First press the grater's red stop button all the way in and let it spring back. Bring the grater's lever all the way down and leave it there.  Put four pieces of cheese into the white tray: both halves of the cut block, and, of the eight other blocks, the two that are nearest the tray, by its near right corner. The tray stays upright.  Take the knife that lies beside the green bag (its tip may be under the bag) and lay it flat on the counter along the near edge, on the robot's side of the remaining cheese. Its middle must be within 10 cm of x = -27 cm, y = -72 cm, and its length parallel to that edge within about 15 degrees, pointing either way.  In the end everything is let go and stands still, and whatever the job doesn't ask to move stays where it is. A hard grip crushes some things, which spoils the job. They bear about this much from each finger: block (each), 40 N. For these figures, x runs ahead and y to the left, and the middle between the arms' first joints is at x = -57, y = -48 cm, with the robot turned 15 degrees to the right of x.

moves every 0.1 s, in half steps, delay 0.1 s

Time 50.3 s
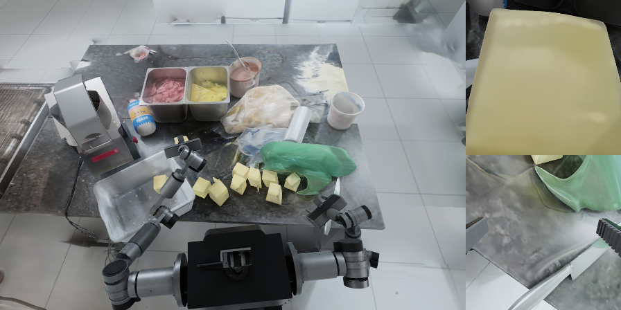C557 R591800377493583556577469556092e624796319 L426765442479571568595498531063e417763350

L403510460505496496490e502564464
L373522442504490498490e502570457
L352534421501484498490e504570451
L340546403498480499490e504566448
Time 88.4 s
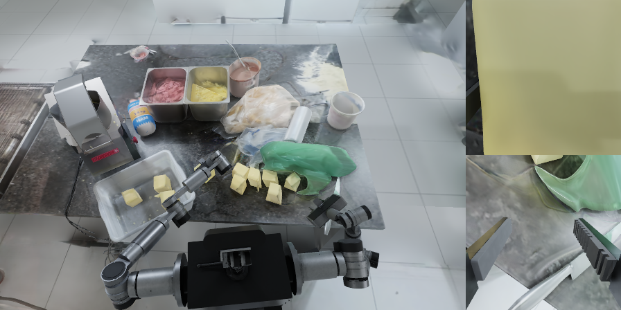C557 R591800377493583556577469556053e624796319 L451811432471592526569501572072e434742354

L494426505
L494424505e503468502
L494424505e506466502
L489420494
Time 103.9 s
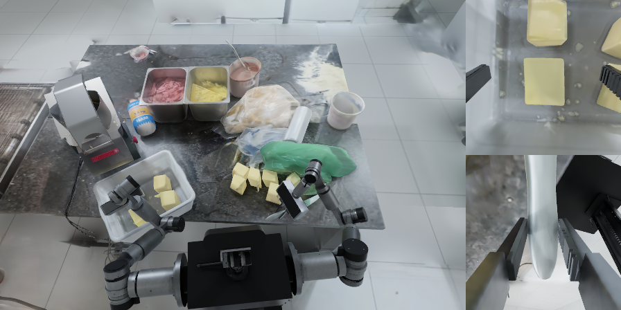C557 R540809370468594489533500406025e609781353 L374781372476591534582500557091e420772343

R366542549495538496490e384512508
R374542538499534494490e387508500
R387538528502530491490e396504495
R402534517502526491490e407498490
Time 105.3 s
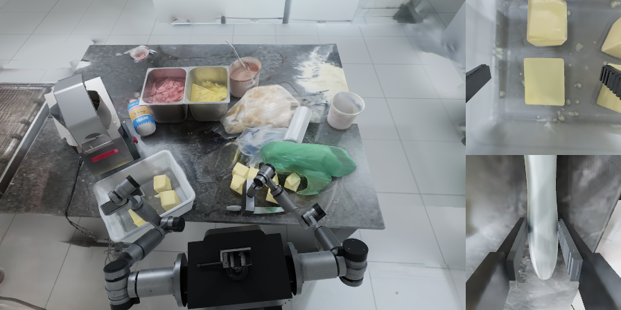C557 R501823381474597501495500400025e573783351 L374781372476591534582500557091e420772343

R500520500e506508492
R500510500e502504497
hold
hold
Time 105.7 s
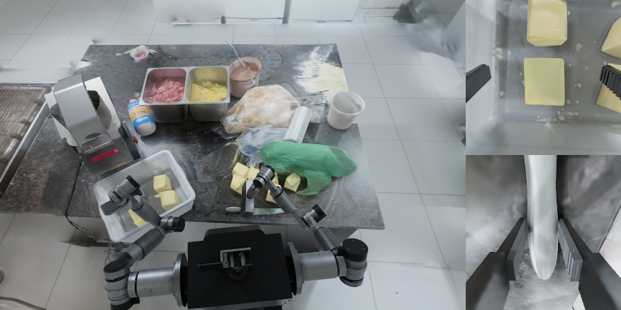C557 R501825381474597501495500400025e574784351 L374781372476591534582500557091e420772343

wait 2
R500500500500500500526
R500500500500500500526
R500500500500500500521
R500500500500500500508
hold
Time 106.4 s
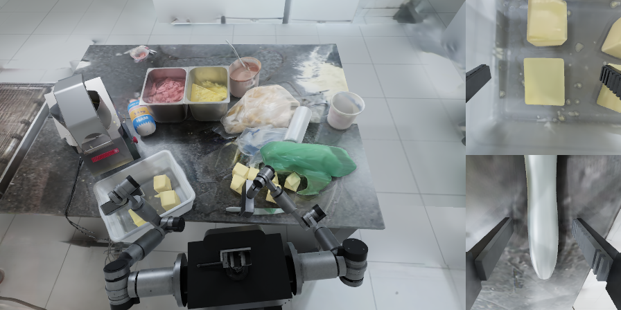C557 R501825381474597501495500400050e573783351 L374781372476591534582500557091e420772343

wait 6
R500462500
R500426500
R499412502
R500412500e459466514
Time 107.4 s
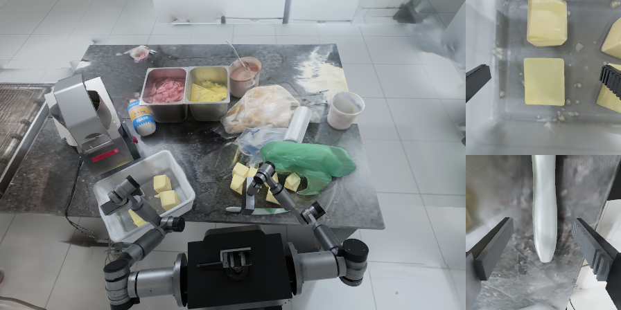C557 R502814381475597501495500400050e571780354 L374781372476591534582500557091e420772343

R500448500e469484502
R497486498
hold
hold
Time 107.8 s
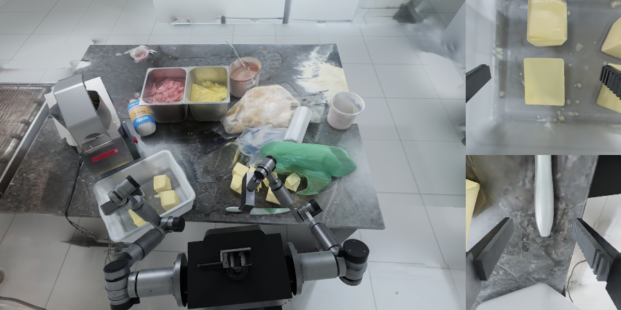C557 R501807381474596501495500400050e567777355 L374781372476591534582500557091e420772343

hold
hold
hold
hold
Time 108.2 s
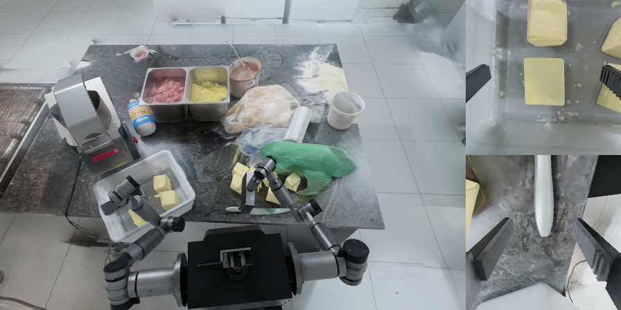C557 R501807381474596501495500400050e567777355 L374781372476591534582500557091e420772343

hold
hold
hold
hold
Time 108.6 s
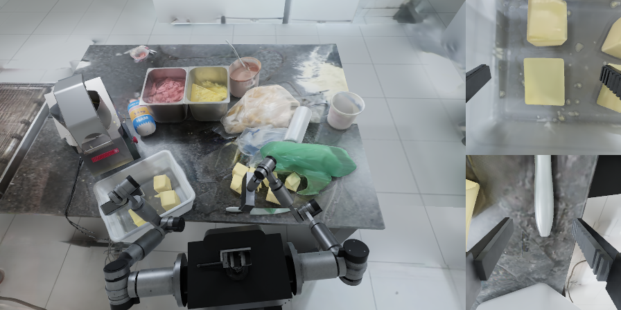C557 R501807381474596501495500400050e567777355 L374781372476591534582500557091e420772343

hold
hold
hold
hold
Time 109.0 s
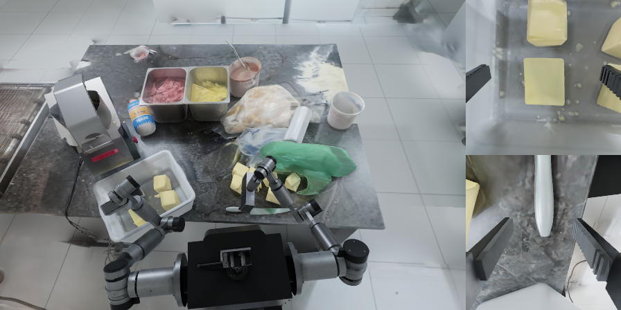C557 R501807381474596501495500400050e567777355 L374781372476591534582500557091e420772343

done
